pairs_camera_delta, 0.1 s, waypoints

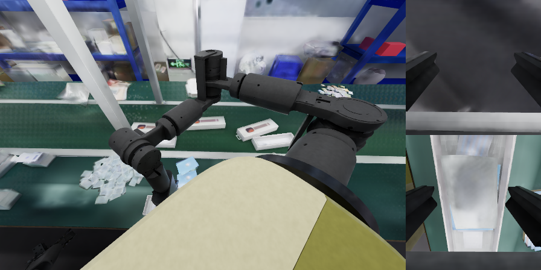R -111 274 534, 0 66 75, 1 -75 66, 75. L -654 474 627, -48 5 87, 72 -54 43, 78. Base. Head -42 49. Camera 609, 0 -66 -75

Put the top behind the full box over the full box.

R: position x=+0 y=-9 z=-12 rotation rx=-0.1 ry=-0.2 rz=-0.3 grip=+2 | L: position x=-1 y=+0 z=-1 rotation rx=-0.1 ry=-0.1 rz=+0.1 | base forward=+0 left=+0 turn_left=+0.0 | head pan=+0.4 tilt=-0.1
